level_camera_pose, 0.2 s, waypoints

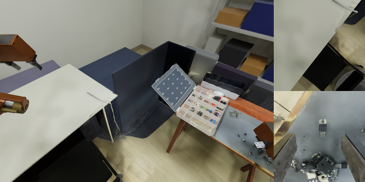R 607 679 239, 0 100 0, 2 0 100, 38. L -453 321 449, 3 94 34, 100 -2 -3, 84. Base. Camera 728, 0 72 70, 100 0 0
R652670310500600500502500600038 L387580362503594534600498497084 B500500500

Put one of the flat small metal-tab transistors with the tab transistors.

R652672310499600500502500600032 L387580362503594534600498498084
